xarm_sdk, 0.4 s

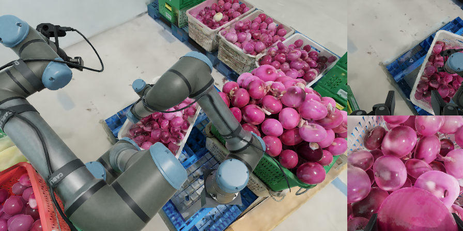R 543 62 340, 13 -25 -96, 11 -96 27, 85. L 376 338 910, 46 -1 -89, 0 -100 1, 50. Camera -184 -49 1496, 50 0 -87, -1 -100 -1
right.set_servo_cartesian([542.6, 61.9, 339.8, 164.4, -5.7, 8.1])
right.set_gripper_position(821)
left.set_servo_cartesian([375.9, 337.6, 910.4, 179.2, -27.7, 0.6])
left.set_gripper_position(487)

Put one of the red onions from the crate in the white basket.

right.set_servo_cartesian([515.5, 69.2, 252.4, 160.8, -11.2, 4.9])
right.set_gripper_position(428)
left.set_servo_cartesian([376.0, 337.5, 910.5, 179.2, -27.7, 0.6])
left.set_gripper_position(484)
